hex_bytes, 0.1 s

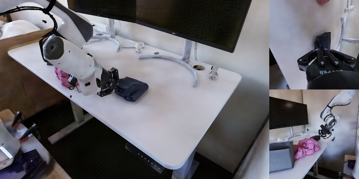R -76 447 640, 44 75 50, 50 -67 55, 9. Camera 498, 0 58 82, 100 0 0

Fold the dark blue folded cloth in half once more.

800800800800800800FFF
